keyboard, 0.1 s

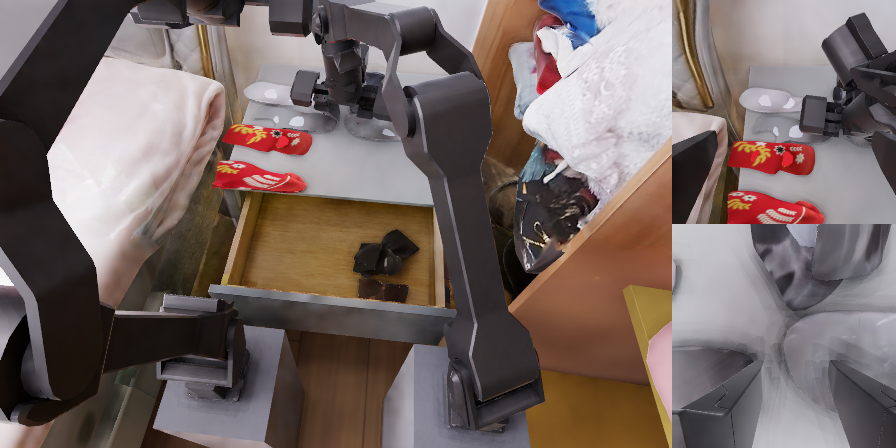R 24 533 590, 9 96 27, 97 -2 -26, 35. L -111 267 472, 9 66 75, 99 0 -11, 86. Camera 879, 0 84 55, 100 0 0

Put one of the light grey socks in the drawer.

R> d1 x35
